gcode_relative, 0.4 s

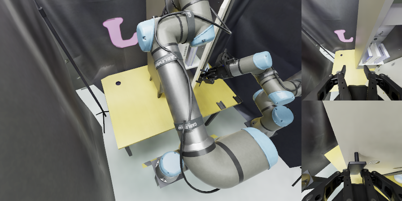R 348 34 523, 54 46 -71, 65 -76 0, 31. L 500 239 798, 66 -4 -75, -6 -100 0, 62. Camera -84 528 1173, 50 -20 -84, -36 -93 0

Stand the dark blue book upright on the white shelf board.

T1 G91 G1 X16.9 Y16.8 Z0.0 A0.1 B0.1 C-4.1 S0.3
T2 G91 G1 X0.0 Y0.0 Z0.0 A0.0 B0.0 C0.0 S62.3
